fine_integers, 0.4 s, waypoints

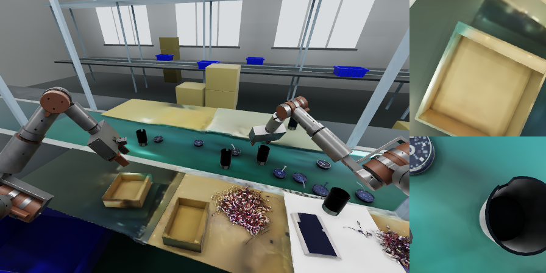R 875 -289 134, 54 1 -84, 10 -99 5, 71. L 669 318 202, 15 -39 -91, -93 -36 0, 72. Base. Camera 146 0 618, 85 0 -52, 0 -100 0
87453,-28932,13357,29861,1794,8807,7145,66928,31784,20180,23539,-16135,5159,7200,0,0,0

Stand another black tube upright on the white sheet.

88654,-32871,12449,30062,1179,8225,7200,66928,31785,20200,23552,-16132,5184,7200,0,0,-15
